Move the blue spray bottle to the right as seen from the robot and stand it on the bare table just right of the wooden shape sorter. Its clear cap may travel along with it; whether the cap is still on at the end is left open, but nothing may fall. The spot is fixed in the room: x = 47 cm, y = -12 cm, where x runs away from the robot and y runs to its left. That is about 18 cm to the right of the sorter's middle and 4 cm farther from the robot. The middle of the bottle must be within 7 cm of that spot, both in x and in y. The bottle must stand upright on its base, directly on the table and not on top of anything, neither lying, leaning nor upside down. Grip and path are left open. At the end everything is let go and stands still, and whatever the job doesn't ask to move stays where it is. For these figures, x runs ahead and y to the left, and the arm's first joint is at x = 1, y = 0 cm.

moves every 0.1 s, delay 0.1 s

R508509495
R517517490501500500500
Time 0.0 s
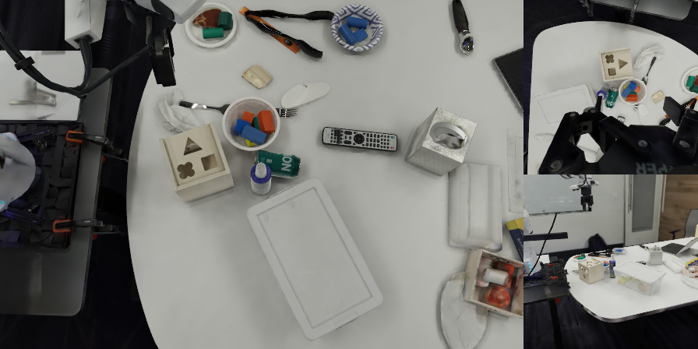C575 R460660340495599489483510598088e350574318

R526527485502500499500
R533534481
R535538479502499498500
R526528484
R525528485
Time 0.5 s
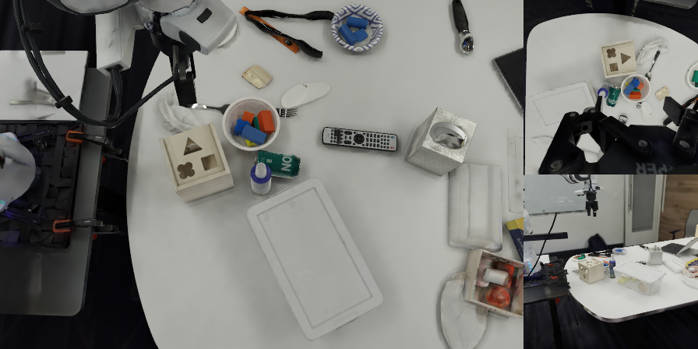C575 R469671335495600492485507599088e358574318

R525528485501498498500
R529532484501498498500
R530536482501498498500
R531540481501498498500
R532541482501498498500
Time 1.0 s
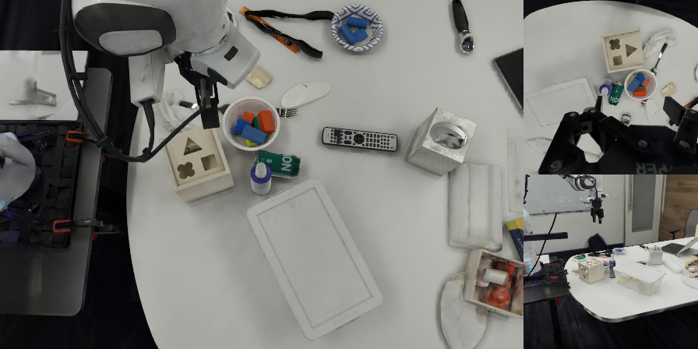C575 R477683331496600494485505599088e368575317

R525528486501498498500
R524528487501498498500
R525529487501498498500
R527535486501498497500
R527540485501498498500
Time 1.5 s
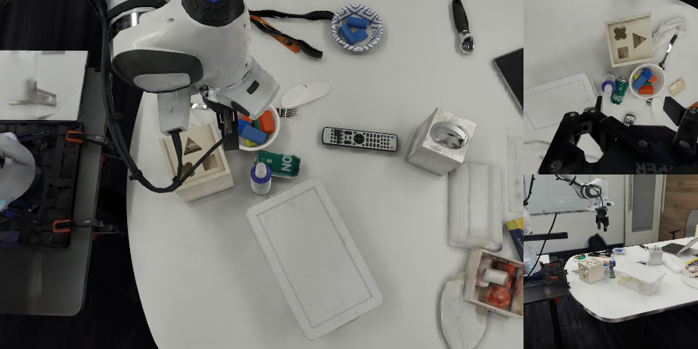C575 R484696326497600497485503599088e379578316

R527544485501498498500
R527545485502498498500
R522532489501498498500
R521532490
R521533491501498498500
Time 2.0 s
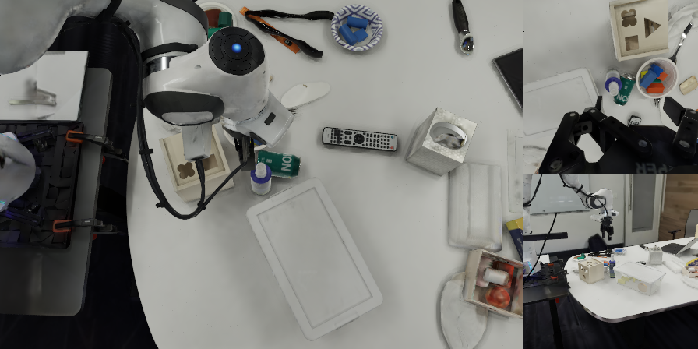C575 R490711323497600499485501599088e391583314

R521535490501498497500
R518530490501498498500
R515528491
R514524493
R513521494
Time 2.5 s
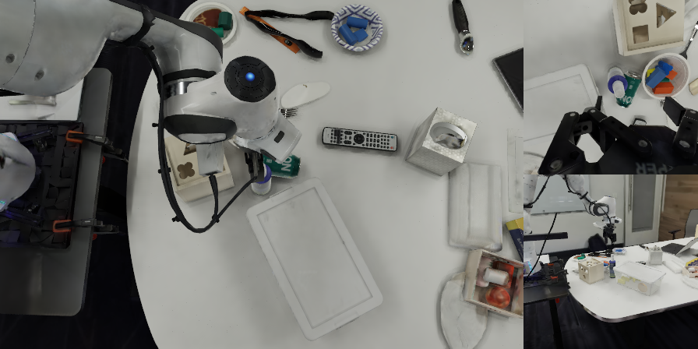C575 R494723321498600500484499599088e399588313

R512518495
R511515494
R510512494
R509510494
R508509494
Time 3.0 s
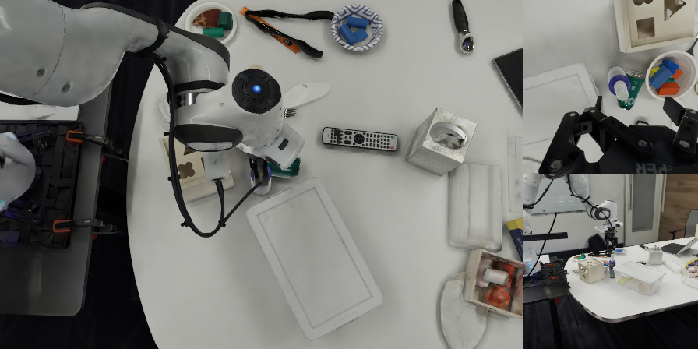C575 R496729320498600501485499599088e403592313

R508509494499498498500
R508509494499498498500
R507507494499498498500
R507504494499498498500
R506502494499498498500
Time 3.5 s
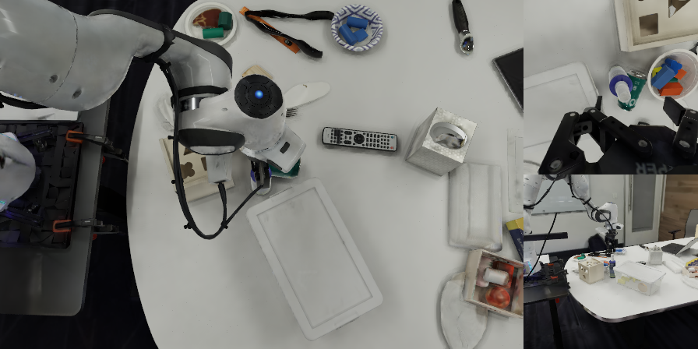C575 R497732320498600501485499599088e405593313

R506500494499498498500
R506500495499498498500
R505500495499498498500
R504500496
R502500497
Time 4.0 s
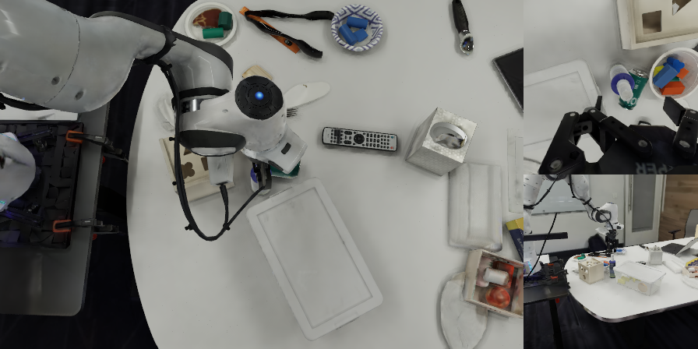C575 R498732319499600500483499599088e405594312

R501500498
hold
hold
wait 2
R501512500
R501522499
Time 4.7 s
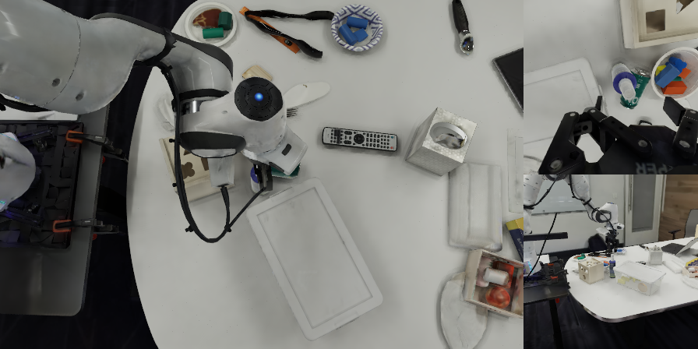C575 R498732318499600500483500599088e406594312

R501523499
R501525499
R502522499
R503519499
R503516499
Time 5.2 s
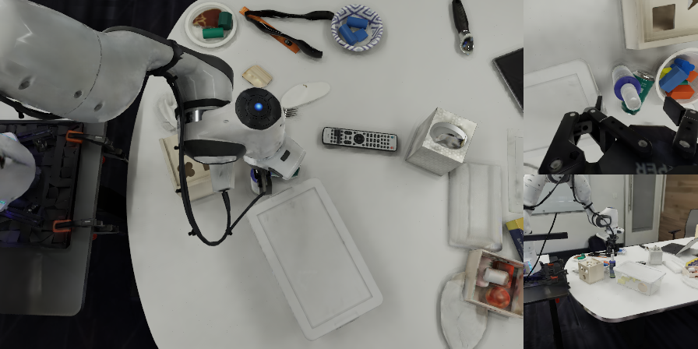C575 R498741318499600500483500598088e410598312

R502511500
R502509500
R501508500
R501508500
R501509500
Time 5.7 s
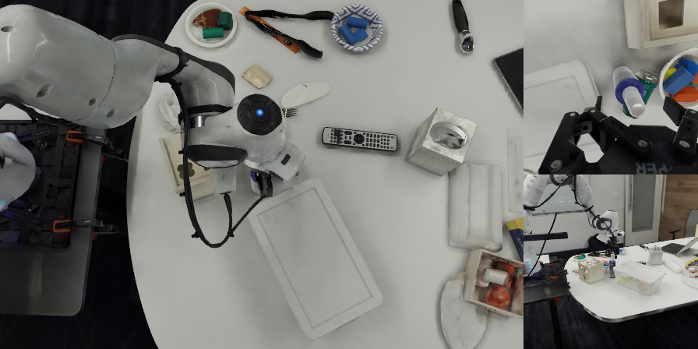C575 R498745318499600500483499598088e412600312

R501509500
R501506500
R501503501
hold
hold
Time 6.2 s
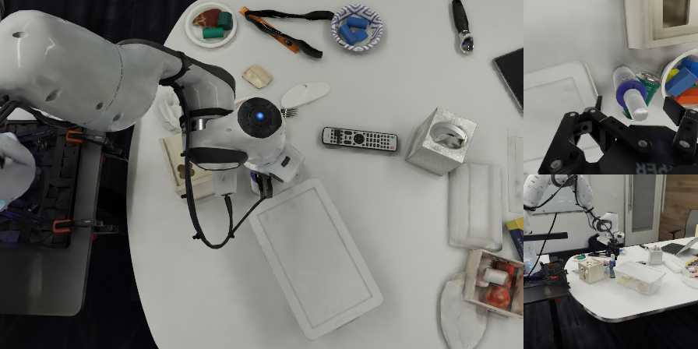C575 R499747318499600501482499598088e413602312

hold
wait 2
R499500501499501500460
R499500500499501500460
R499500500499501500460
R500500500500501500460
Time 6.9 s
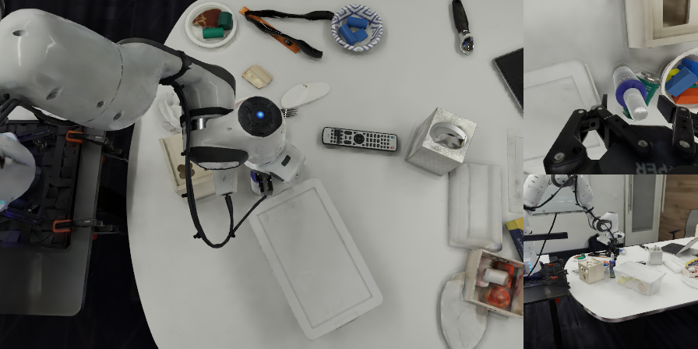C575 R499747318499600500482500598065e413602312

R500500500500501500460
R500500500500501500460
R500500500500501500460
R500500500500500500466
R500500500500500500474
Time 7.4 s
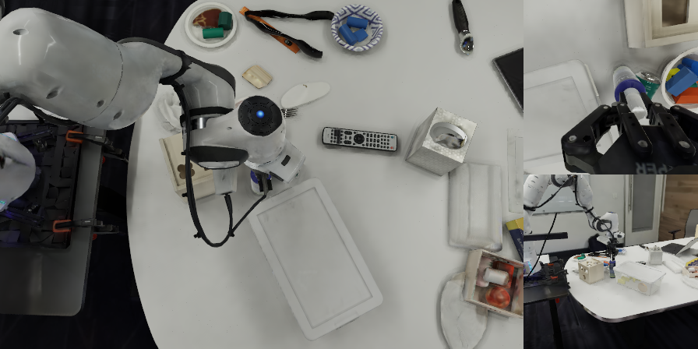C575 R499747318499600500483500599026e413602312

R500500500500500500474
R500500500500500500474
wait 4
R500492500
R500484500
R499470500
R499457500
R497455500
R493457500
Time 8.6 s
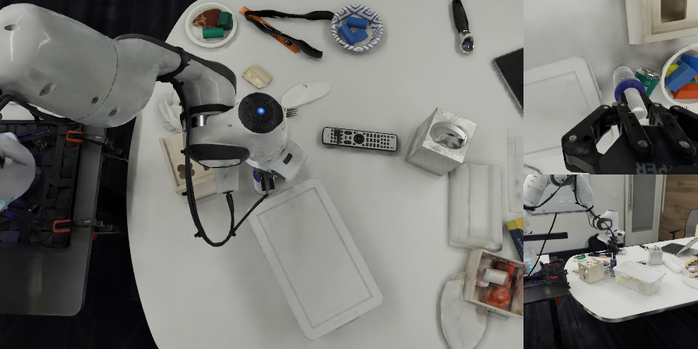C575 R501741318501600499483501599026e412600312

R491469501
R489480502
R487488503
R487491503
R488491503
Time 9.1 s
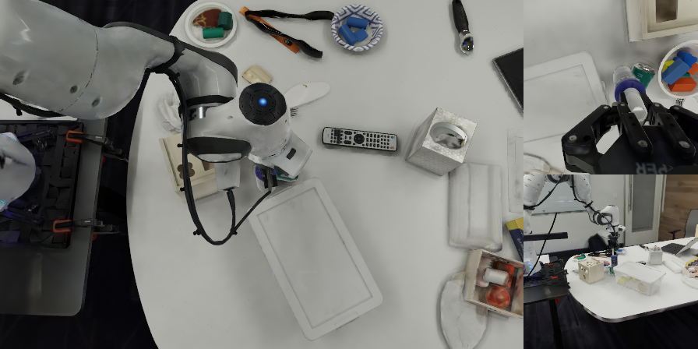C575 R501736317501600499483501599026e408596312

R491490503
R494491503
R496494502
R498498501
hold
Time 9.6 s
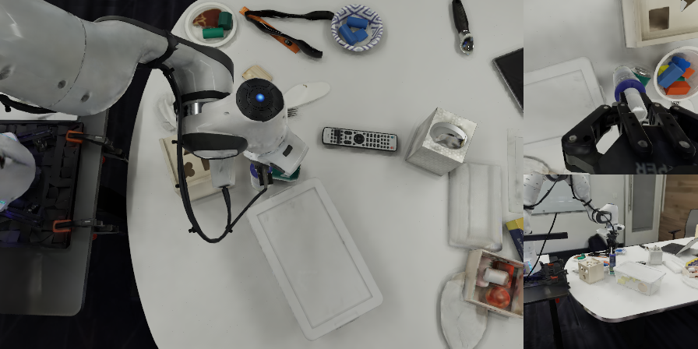C575 R499733318499600499483501599026e406595312

R501503500
R502503500
R502502500
R503502501
R503502500
R503502500
R503502500
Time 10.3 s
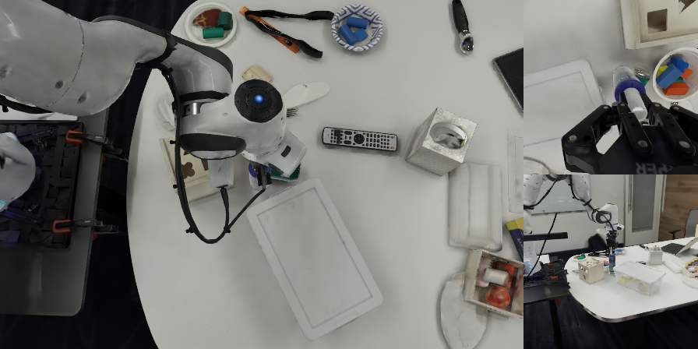C575 R498733318499600500483500599026e406594312

R503502500
R503489500
R503476500
R499454497
R494434493
R481426482
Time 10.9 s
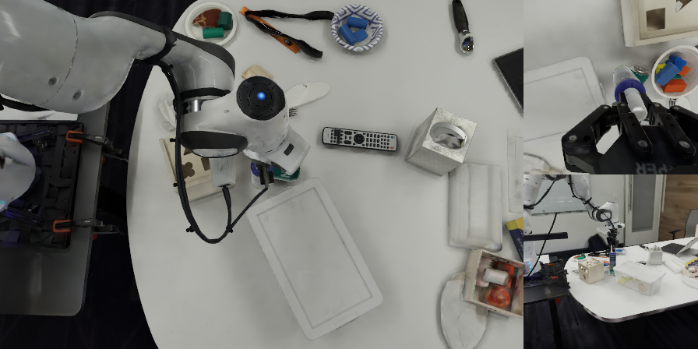C575 R499726318500600500483500599026e402591312

R470426472
R460446466
R454466464
R453481464
R463491475
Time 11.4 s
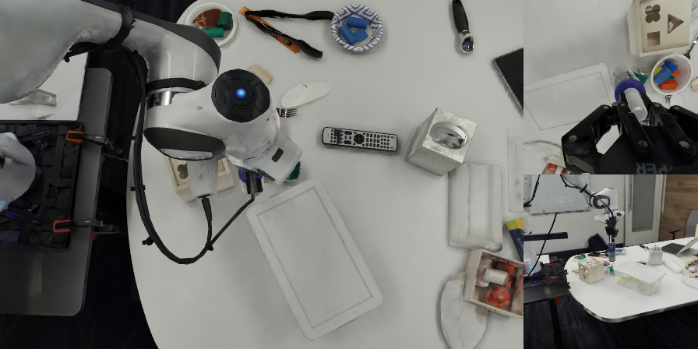C575 R491707306500600500483500599026e388582310

R465495475
R466496474
R464497469
R472496474
R473503474
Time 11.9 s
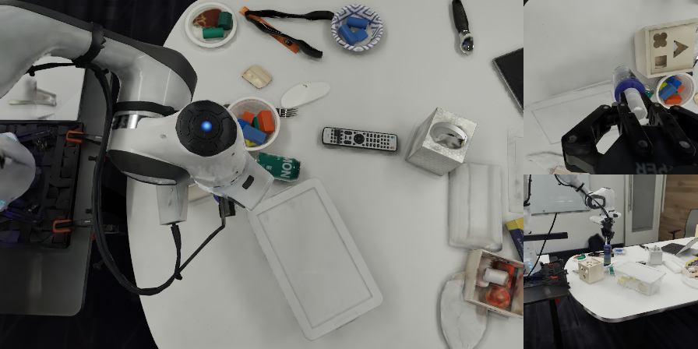C575 R479707295497600501483499599026e381579309

R474510475499500497490
R471517472499500497490
R478513479499500497490
R483519483499501497490
R487526487499501497490
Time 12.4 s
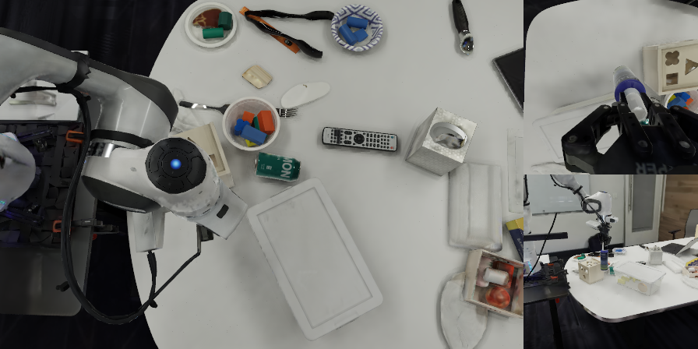C575 R470713287497600501483499599026e379578307

R489535487499500497490
R493530490
R497535492
R501539494
R503544495
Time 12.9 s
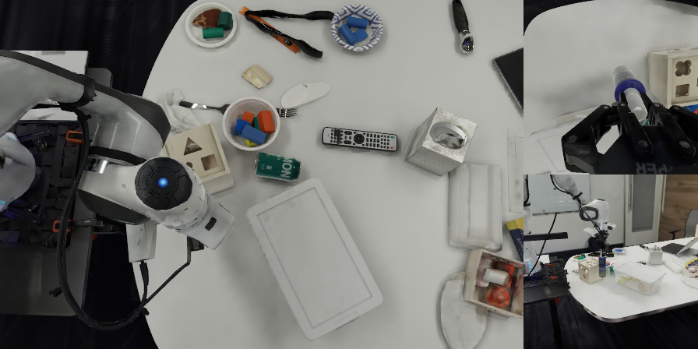C575 R466724285498600500483499598026e383581305

R503537495
R503535495
R504531494
R505527494
R506524494
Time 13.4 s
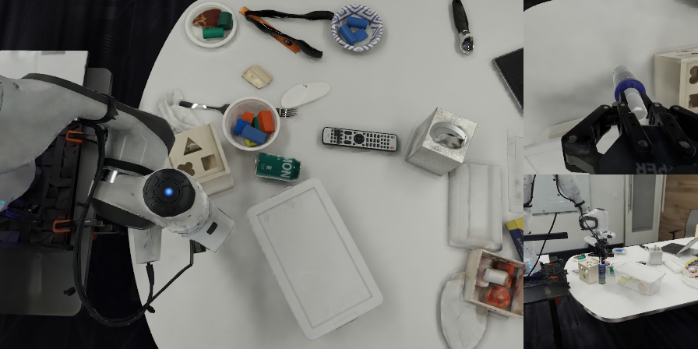C575 R465738285498600501483499598026e392585303

R507516494
R508514494
R508512494
R507511494
R506512494
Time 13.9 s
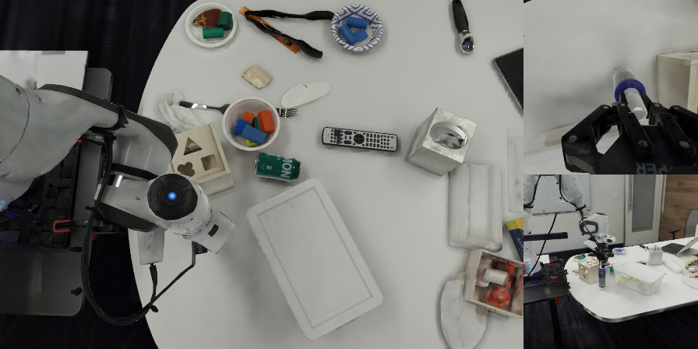C575 R465743285498600501483499598026e396588302

R506511494
R506511494
R506511494
R506508494
R506506494
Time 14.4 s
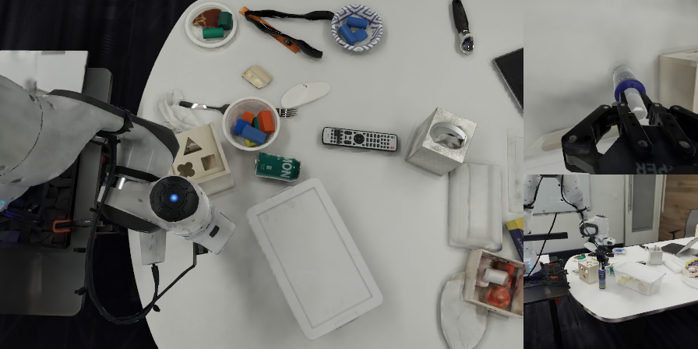C575 R465746285498600501483499598026e399590301

R506503494
R506502494
R506501494
R506501494
R504502495
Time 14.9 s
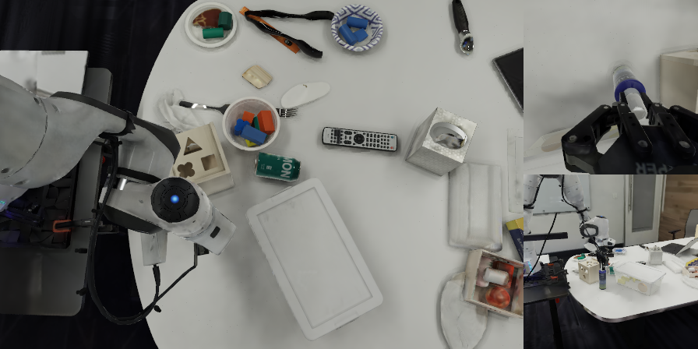C575 R466747284499600501483499599026e399590301

R503502497
R501501499
hold
hold
hold
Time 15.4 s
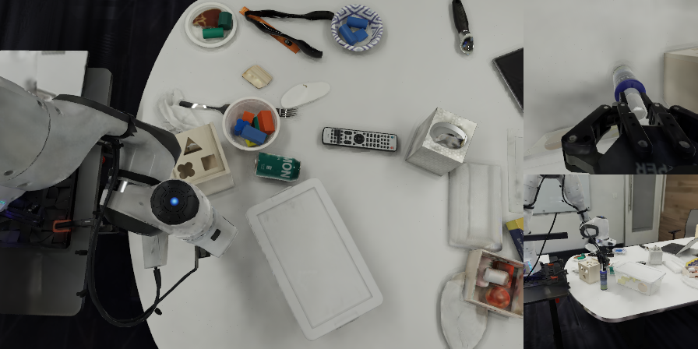C575 R467747283499600500483500599026e400591301

hold
hold
hold
R500499500500500500540
R500499500500500500540
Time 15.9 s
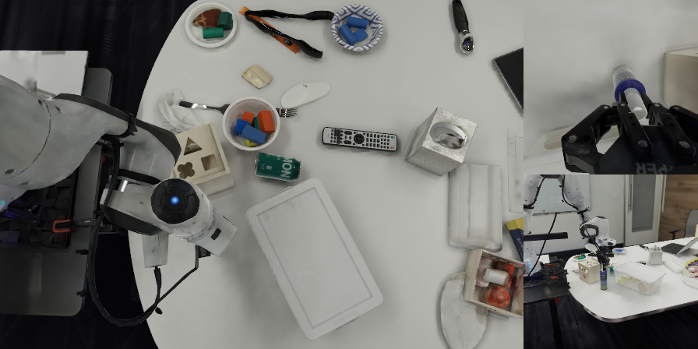C575 R467747283499600500483500598026e400591301

R500498500500500500540
R499498501500500500540
R498488501500500500540
R498479501500500500534
R498459501500500500524
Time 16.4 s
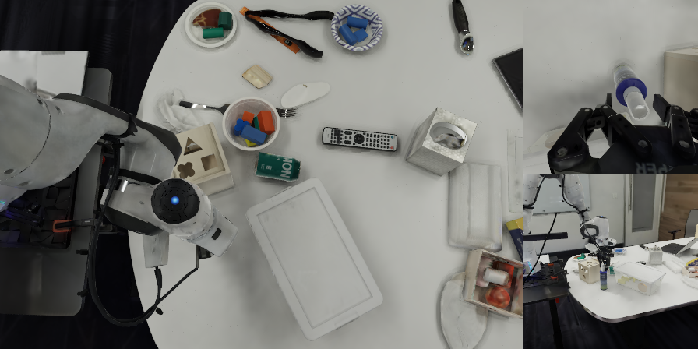C575 R468746283500600499483501598073e398589301

R495443502501500501515
R491435503501500502505
R489433504
R486446505
R484460505
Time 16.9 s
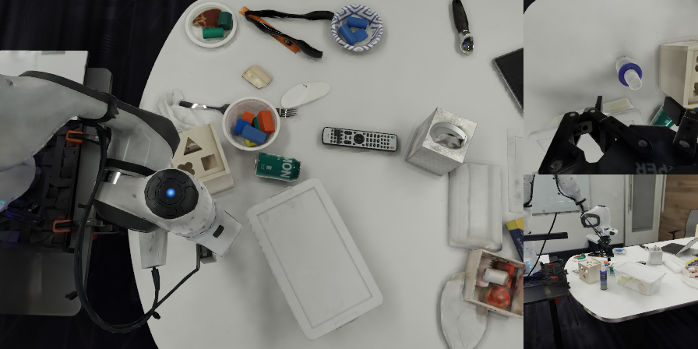C575 R471726282502600499483501599088e388583304

R484478506501500503500
R484490506501500503500
R486497506501500503500
R487499505501500503500
R488499505
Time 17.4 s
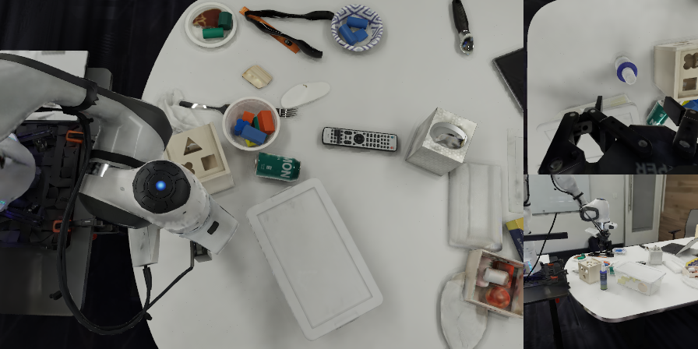C575 R470721282502600499483501599088e382580306

R489498505
R491497504
R494496503
R497497502
R499498501
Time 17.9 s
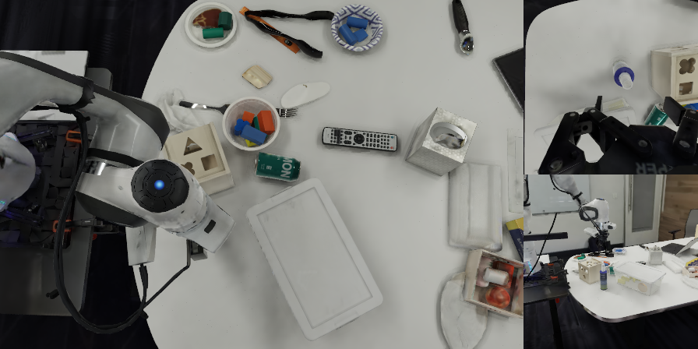C575 R467721283499600500483500598088e381579306

hold
hold
hold
hold
hold
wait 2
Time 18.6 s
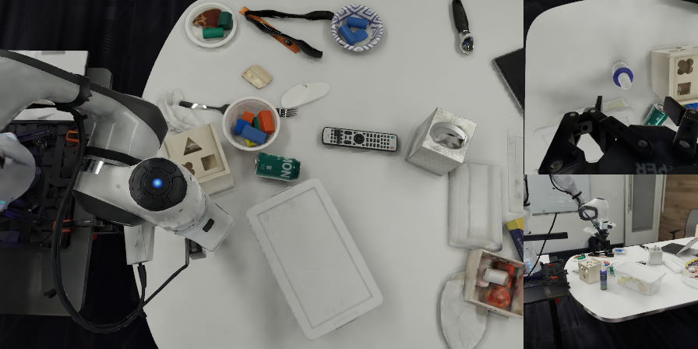C575 R467720283499600500483500598088e380579306

hold
hold
hold
hold
hold
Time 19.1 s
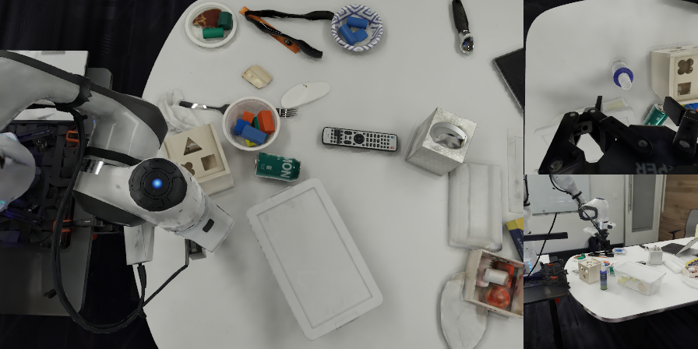C575 R467720283499600500483500598088e380579306

hold
hold
hold
hold
hold
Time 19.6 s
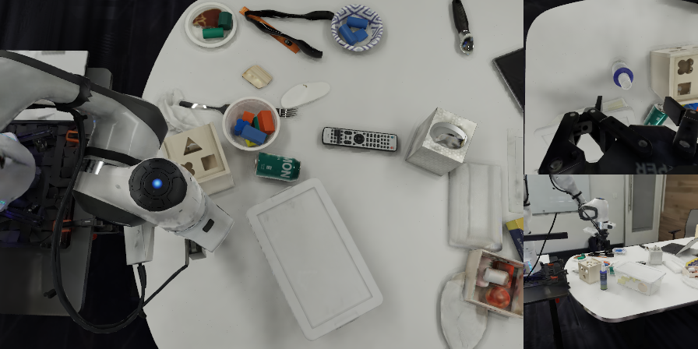C575 R467721283499600500483500598088e380579306

hold
hold
hold
hold
hold
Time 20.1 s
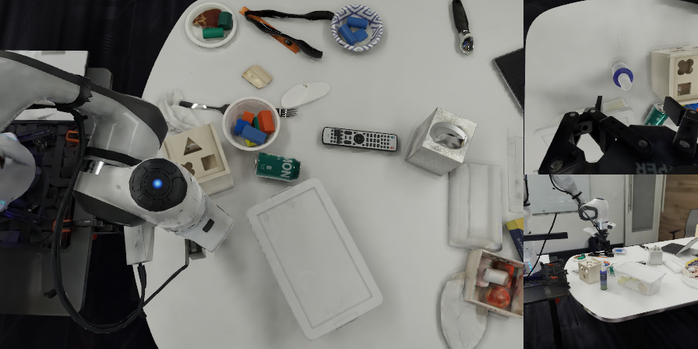C575 R467721283499600500483500598088e380579306

done
